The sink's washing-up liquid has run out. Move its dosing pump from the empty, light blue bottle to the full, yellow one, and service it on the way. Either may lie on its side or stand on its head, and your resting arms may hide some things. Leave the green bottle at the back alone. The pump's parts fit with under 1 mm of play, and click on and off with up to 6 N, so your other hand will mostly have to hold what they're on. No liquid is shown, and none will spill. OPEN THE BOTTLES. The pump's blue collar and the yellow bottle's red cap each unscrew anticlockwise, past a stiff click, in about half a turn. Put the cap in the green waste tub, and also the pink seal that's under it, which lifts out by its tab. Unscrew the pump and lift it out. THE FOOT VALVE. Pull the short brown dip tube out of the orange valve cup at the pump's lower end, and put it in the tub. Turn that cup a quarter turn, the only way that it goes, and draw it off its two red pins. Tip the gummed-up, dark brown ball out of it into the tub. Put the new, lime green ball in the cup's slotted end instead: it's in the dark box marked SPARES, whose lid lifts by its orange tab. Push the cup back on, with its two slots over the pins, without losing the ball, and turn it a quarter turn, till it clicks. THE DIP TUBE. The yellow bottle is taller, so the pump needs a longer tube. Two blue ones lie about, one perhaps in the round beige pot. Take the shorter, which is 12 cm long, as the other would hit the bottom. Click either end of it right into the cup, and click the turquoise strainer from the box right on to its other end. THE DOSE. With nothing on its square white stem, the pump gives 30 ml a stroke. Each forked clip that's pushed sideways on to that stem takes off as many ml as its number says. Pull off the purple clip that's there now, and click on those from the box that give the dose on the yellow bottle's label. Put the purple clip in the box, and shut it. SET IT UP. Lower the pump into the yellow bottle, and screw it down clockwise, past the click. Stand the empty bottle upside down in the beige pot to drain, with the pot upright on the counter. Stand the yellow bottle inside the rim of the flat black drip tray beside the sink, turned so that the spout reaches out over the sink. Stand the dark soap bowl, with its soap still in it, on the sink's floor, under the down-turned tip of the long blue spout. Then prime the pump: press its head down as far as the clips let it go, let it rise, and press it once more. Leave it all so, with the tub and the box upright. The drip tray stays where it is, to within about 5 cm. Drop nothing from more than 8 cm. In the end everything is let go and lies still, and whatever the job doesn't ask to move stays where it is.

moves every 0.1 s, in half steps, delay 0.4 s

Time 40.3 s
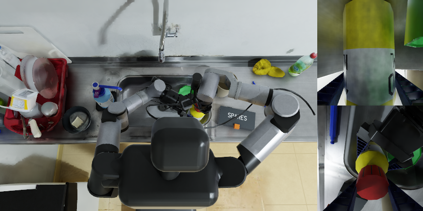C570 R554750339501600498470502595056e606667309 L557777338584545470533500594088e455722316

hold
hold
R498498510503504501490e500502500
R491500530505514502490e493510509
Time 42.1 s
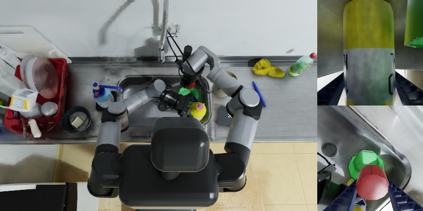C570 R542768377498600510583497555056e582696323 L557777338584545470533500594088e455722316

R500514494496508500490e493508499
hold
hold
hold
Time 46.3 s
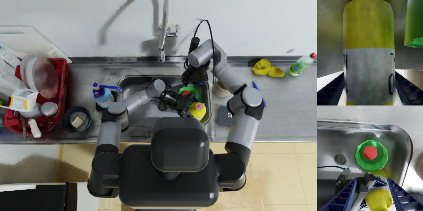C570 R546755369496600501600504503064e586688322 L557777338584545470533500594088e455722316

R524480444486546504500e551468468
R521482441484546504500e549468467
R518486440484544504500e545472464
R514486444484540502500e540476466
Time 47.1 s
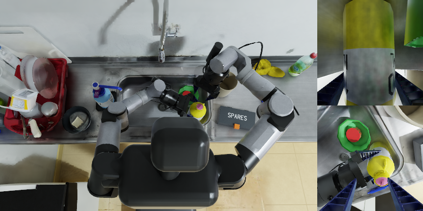C570 R554746348485598488578505438064e606676310 L557777338584545470533500594088e455722316

R500498494e503496497
hold
hold
hold
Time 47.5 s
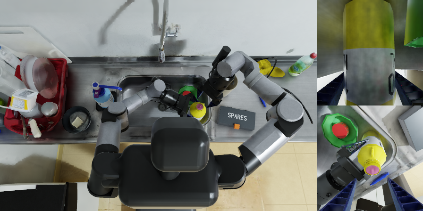C570 R555745341480597483566500425064e611673306 L557777338584545470533500594088e455722316

hold
R497506499500500500460
R497512497500500500460
R498516496500500500472
R498514496500500500490
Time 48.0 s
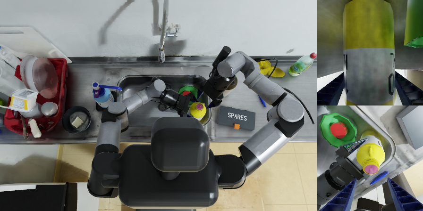C570 R555745341481597483566500425064e611673306 L557777338584545470533500594088e455722316

R498512496
R498512496
R500512496
R501510497
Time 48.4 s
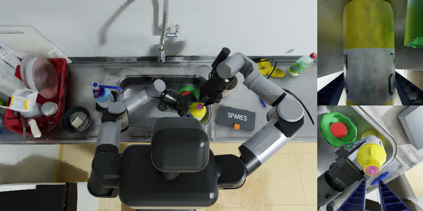C570 R554747341480597483566501425023e611673306 L557777338584545470533500594088e455722316

R499510498
R499510498
R501508497
R501508497
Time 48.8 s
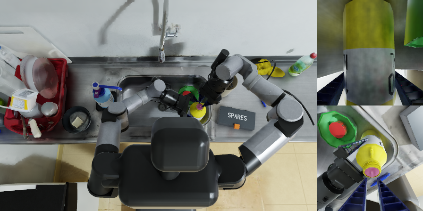C570 R554749341480597483566501425023e611674306 L557777338584545470533500594088e455722316

R499508498
R499508498
R499506498
R501506497
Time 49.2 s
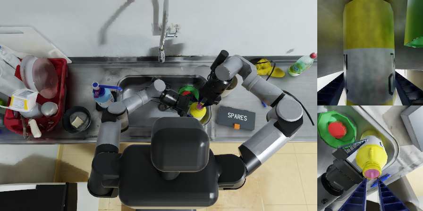C570 R554750341480597483566501425023e611674306 L557777338584545470533500594088e455722316

R501508497
R501508497
R499508498
R499506498
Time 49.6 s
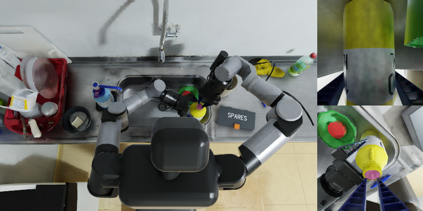C570 R554751340480597483566501425023e611675306 L557777338584545470533500594088e455722316

R499506498
R501506497
R501504497
hold
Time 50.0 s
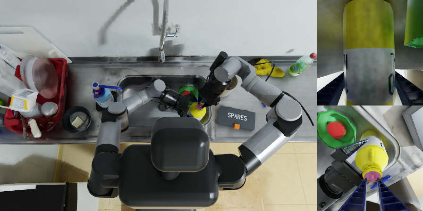C570 R553752340480597483566501425023e611675306 L557777338584545470533500594088e455722316

hold
hold
R502502499499502498477
R502502499499502498477
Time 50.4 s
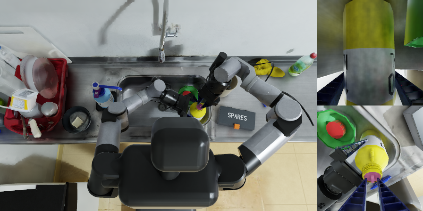C570 R553752340480597483566501425023e611675306 L557777338584545470533500594088e455722316

R499500498500500500490
hold
hold
hold
hold
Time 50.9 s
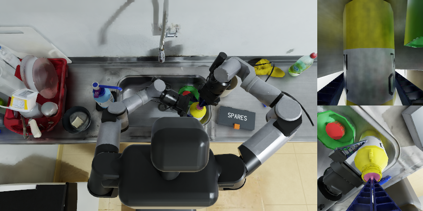C570 R554753340480597483565500424004e611675306 L557777338584545470533500594088e455722316

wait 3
R500486500e500494500
R500458500e499484498
R500450500e498482496
R499472507e499490498
R500492506
R500498504
R500498504
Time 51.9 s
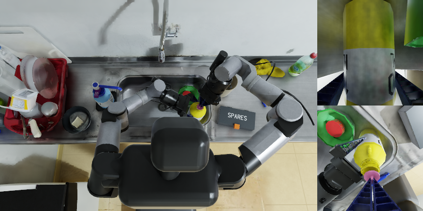C570 R553747339481597483566500425004e611674306 L557777338584545470533500594088e455722316

R500498504
hold
hold
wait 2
L500500500500500500516
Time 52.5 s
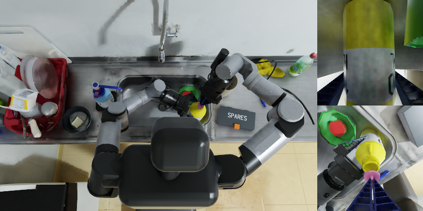C570 R554746340480597483565500424004e611673306 L557777338584545470533500594088e455722316

L500500500500500500516
L502500499500500500513
hold
hold
hold
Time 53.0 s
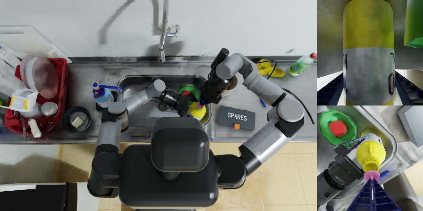C570 R554746340480597483565500424004e611673306 L557777338584545471533500594101e455722316

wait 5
L470486512e476492504
L417456530e431474512
L405448538e418468511
L451470518e458482504
L493490499
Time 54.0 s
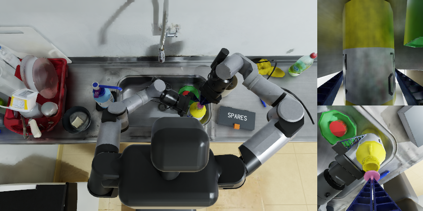C570 R554746340480597483565500424004e611673306 L555776338584545470534500594102e452720316

hold
hold
hold
L501500497501500497500e497504497
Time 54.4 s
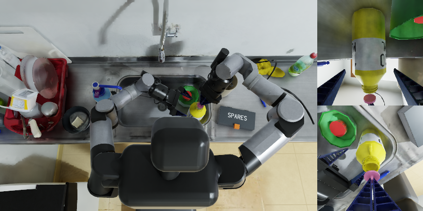C570 R554746340480597483565500424004e611673306 L543769343584546470533500594102e443717318

L501500491506502493500e487514490
L497504482512502486500e474530480
L494500476519500479500e460542467
L490496476527498476500e451550455
L483488481534496473500e446554443
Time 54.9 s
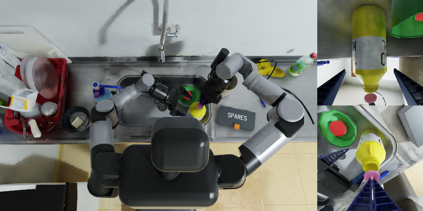C570 R554746340480597483565500424004e611673306 L543769342585544470534497594102e442719316

L472482490542492471500e440556430
L457478501550486475500e437554416
L442472511557480480500e434548404
L428468519564476486500e435540397
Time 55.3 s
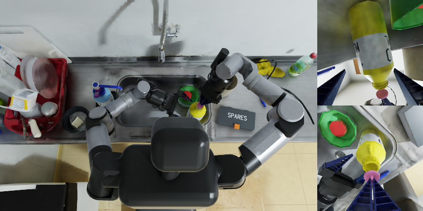C570 R554746340480597483565500424004e611673306 L541768338591535479531472591102e433728307

L415466525569474493500e439528391
L403466523569472504500e443516390
L397464519567472511500e447506390
L400462514565474516500e456496395
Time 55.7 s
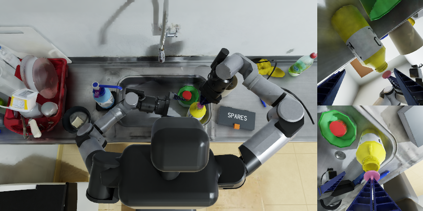C570 R554746340480597483565500424004e611673306 L530763341597525504515432572102e420737289

L408466508559478521500e462488405
L419468499551482524500e470484419
L436472497542486522500e478482431
L453478496531490517500e484486450
